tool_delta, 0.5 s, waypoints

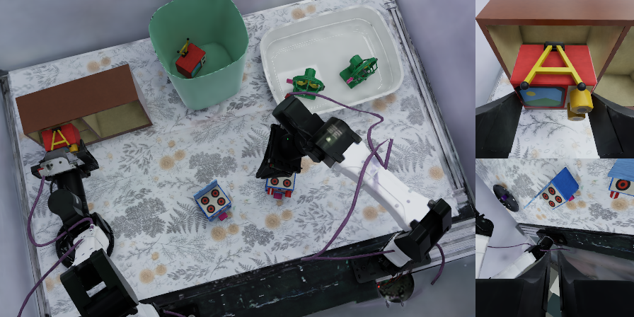R 56 1148 242, -52 85 -1, 84 51 -19, 8. L -427 1241 320, -30 6 95, 95 -2 30, 76. Camera 1387, 0 97 23, 100 0 0

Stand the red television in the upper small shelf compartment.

R500500500500500501499 L505499519501501500459
